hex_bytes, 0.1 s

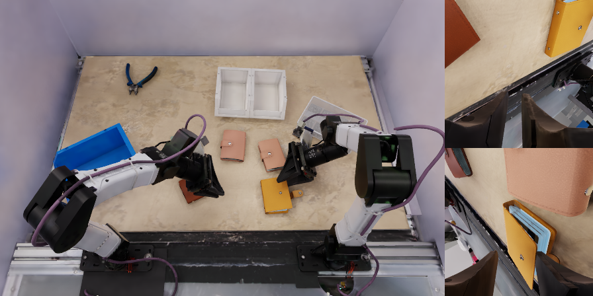R 189 907 385, -78 62 -7, 62 79 4, 40. L -13 878 335, 65 76 6, 75 -65 8, 15. Camera 959, 0 88 48, 100 0 0

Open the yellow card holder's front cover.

7F77808247847FB804707800800800800800800CFE
